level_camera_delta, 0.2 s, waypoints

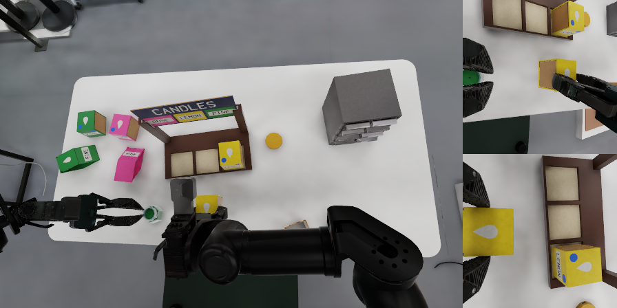R -184 764 40, 0 93 36, 100 0 1, 62. L -368 733 29, 67 74 2, 3 0 -100, 12. Camera 861, -15 96 24, 99 15 0

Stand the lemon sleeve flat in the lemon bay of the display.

R497482470501498500493 L500500500500500500501
